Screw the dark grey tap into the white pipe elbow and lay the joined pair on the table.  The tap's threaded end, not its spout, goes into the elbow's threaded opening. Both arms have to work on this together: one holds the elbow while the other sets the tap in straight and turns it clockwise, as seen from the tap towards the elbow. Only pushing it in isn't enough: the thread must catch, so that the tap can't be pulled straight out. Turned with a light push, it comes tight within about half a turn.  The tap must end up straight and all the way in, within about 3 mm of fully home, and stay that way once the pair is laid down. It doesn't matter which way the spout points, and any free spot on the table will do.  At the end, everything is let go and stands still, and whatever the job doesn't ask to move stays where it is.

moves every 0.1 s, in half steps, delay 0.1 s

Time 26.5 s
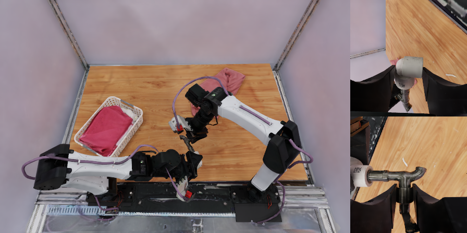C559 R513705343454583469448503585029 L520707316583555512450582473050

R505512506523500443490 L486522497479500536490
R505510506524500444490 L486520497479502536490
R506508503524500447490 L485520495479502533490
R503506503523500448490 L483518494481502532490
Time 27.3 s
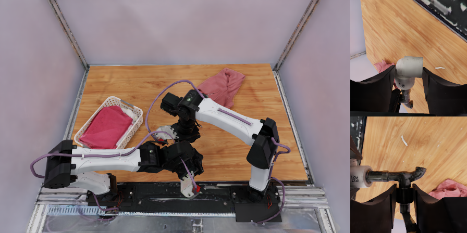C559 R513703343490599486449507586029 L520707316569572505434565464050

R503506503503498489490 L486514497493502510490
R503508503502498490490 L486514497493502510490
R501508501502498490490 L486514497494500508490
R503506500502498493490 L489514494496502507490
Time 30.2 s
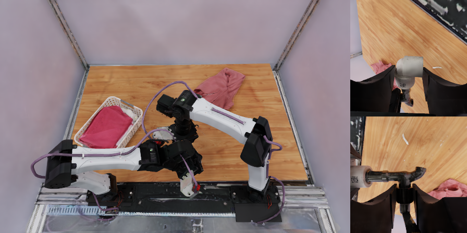C559 R512704343496599485450511586029 L519708316567574504432563462049

R483498532501498513490 L499504496
R484496529501496513490 L499504493
R484494526502496514490 L500502492
R484494526502496514490 L500502492
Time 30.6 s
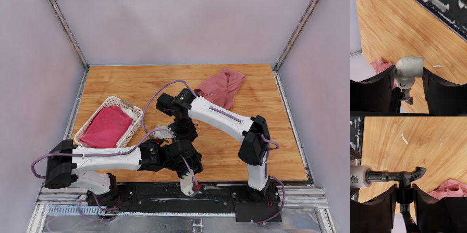C559 R512705344497599484451512586029 L518708317567574505433563461049

R484494526502496514490 L500502492
R484494526502496514490 L500502492
R484494526502496514490 L499502490
R484494526502496514490 L499504490
R478494529502496514490 L499504490
R475496532502496514490 L499502490
R469496534502496514490 L499502490
R465498536504496516490 L502502487497506500490
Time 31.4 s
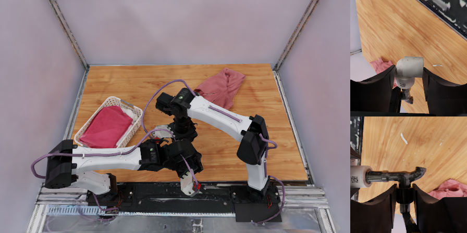C559 R512705345498599483451513586029 L518708318566575506433563461049

R466496534504496516490 L502502484497508500490
R466496532505496517490 L502502484497508500490
R466494532506496519490 L503502486497508500490
R469492532508496520490 L503502486497508500490
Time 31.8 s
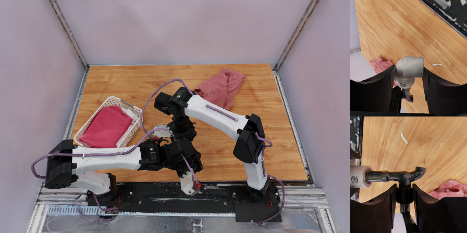C559 R511705345500598482451516586029 L518708318566575507433563460049

R468492530508496520490 L502502487499508499490
R468492530508496520490 L502502487499508499490
R468492530508496520490 L503502489499508499490
R468492530508496520490 L503502489497508500490
R468494530508496520490 L503504489497506500490
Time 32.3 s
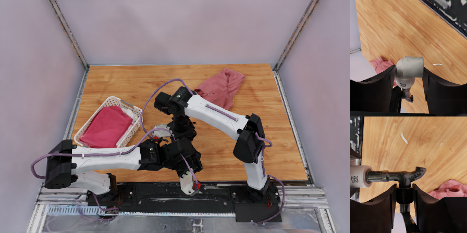C559 R511705345500598482451516586029 L518708318566575507433563460049

R469494529508496520490 L502504487497506500490
R469494529508496520490 L503504486497506500490
R469496529508496520490 L503504486497506500490
R469496529508496520490 L503504486497506500526
R469496529508496520490 L503504486497508500526
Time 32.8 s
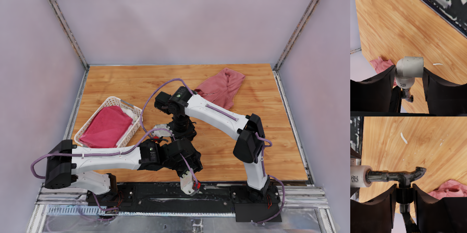C559 R511705346500598482451516586029 L518708319566575507433563460049

R469496529508496520490 L503504486497508500524
R465496524508500520490 L510496493500504494500
R465496522508500520490 L511494495500502494500
R465494522508500517490 L510494496
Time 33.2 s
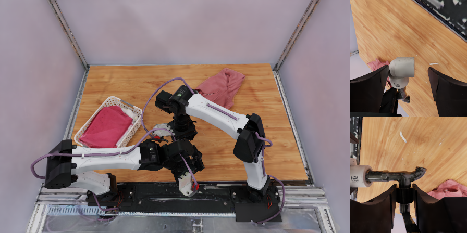C559 R512705347499598482449515585029 L516709317564577504430560461075

R468494516507500516490 L511494498
R471494508505502514490 L498476507504498493500
R476498498501502510490 L484462509504496493500
R483500491498504507490 L460434516506494492500
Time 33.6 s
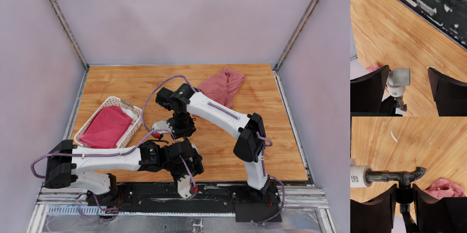C559 R509705351495599487448509585029 L516710314563578499428558462074

R489500488496504504490 L443408518507492490500
R478514488491506511490 L453416520509492492500
R466526490487510521490 L467432526509492492500
R452542496482514531490 L485446531510492493500
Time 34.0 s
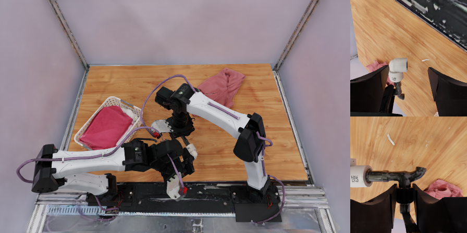C559 R506705351489599487448506585029 L506703311563577497428558462074

R445554497479516533490 L490450534510490493500
R442554502479516539490 L492442532512490489500
R435550506479516545490 L493432531512490486500
R431554505476514550490 L492428532512492483500
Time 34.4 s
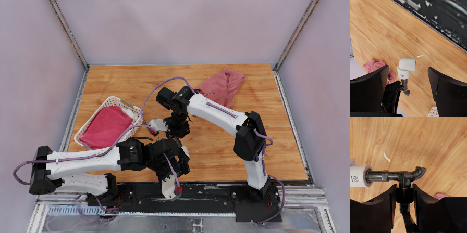C559 R501713352477595481452506588029 L502703311560580496426555461074

R425554508474514554490 L489428532513492485500
R422562507474512560490 L486432532512492486500
R420568509475510564490 L484434529512492486500
R433572502478506556490 L486438529512492486500
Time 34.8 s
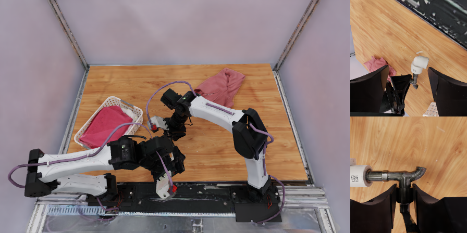C559 R494724353457586474458506590029 L498699311561579497426555461074

R445572500482504548490 L491440528512492486500
R452558499486500538490 L498444530512492486500
R462554495488500531490 L503446530512490486500
R473550492488498522490 L509450533513490488500
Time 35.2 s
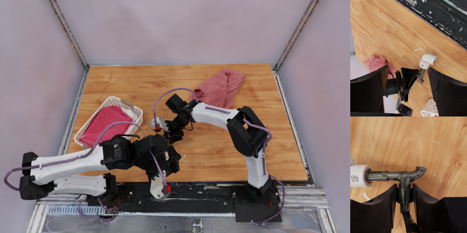C559 R488736354440575471459503591029 L494697310561579496426555461074

R483548491490500515490 L512450533512490486500
R486538491490500512490 L515450533513492485500
R492528488488500508490 L517450533513492485500
R495520486488498508490 L517450533513490485500
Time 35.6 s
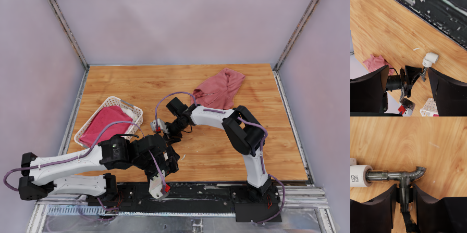C559 R487740355437572472459501591029 L494697310561579496426555461074

R498518486489498505490 L517450533513490485500
R499518484489498505490 L516456532512492486500
R499520484487498504490 L512472524510492490500
R500518486489498502490 L508484517507496493500
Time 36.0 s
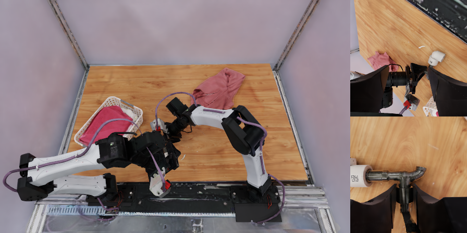C559 R486740355436571471459501591029 L495692313564577500429559461074

R503516489493500501490 L508492509504498496500
R505512490 L506494503
R506512495 L504496502
R507510496502500493490
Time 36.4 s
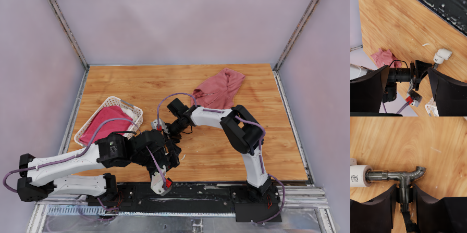C559 R485741353433567467459503591029 L496691314565576503431561462074

R509512497502500493490
R509510497502500493490
R510510499502502493490
R510510499502502493490
R510510499502502493526
R510510499502502493526
R510510499502502493524
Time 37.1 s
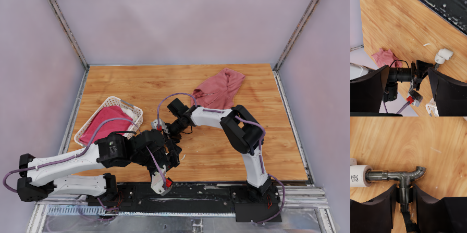C559 R485741353433566467459504591040 L496690315566575503431562462074

R508508503503502494500
R508508503503502494500
R507508502502502493500
R507508502502502493500
R522470509503502494500
R538430517503502494500
R550388524503502494500
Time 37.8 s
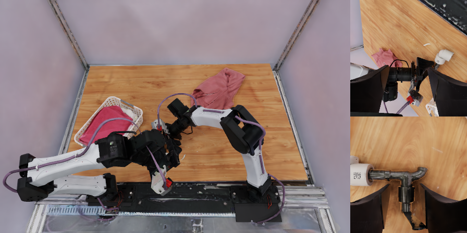C559 R486741353434568467459505591053 L496691315566575503431562462074

R556346530
R529352533507498507500
R508382523510496513500
R498426504505494511500
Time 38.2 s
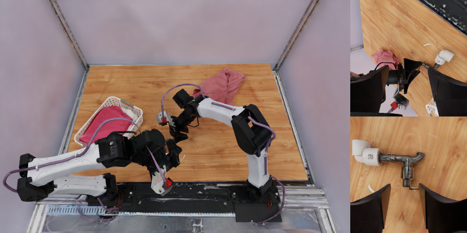C559 R494729357437571468462507592053 L496691314566575503431562462074

R497456497503496509500
R491458503504496510500
R486456505505496511500
R487456507507496513500
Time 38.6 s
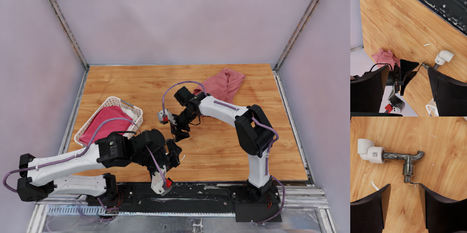C559 R495727356438571467461508592053 L496690314566575502431562462074

R484458507507498513500
R486464505505498511500
R489478502503498509500
R493492501
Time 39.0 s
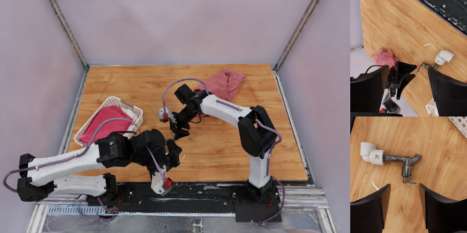C559 R494722357436570469460504591053 L496690314566575502431562462074

R499504499
R500508497
R503508497
R503508497
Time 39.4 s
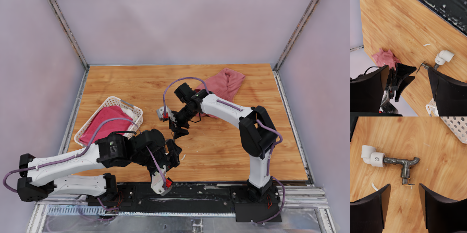C559 R493721357435569468459503591053 L496691314566575502431562462074

R503508497
R503508497
R503508497
R503508497
R503508497
R503508497
R503508497
R503508497
R503508497
R504508499
R503508500
R501508499
R501506499
R501506499
R500504500
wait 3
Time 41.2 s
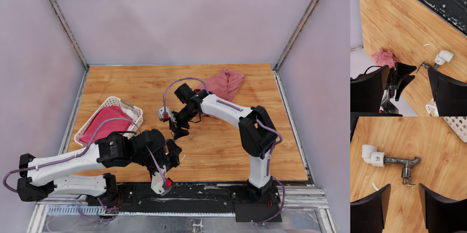C559 R494721356435569468459504591053 L496691314566575502431562462074

hold
hold
hold
hold
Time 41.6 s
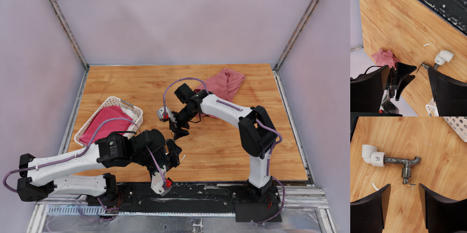C559 R494722356435569468459504591053 L496691314566575502431562462074

done
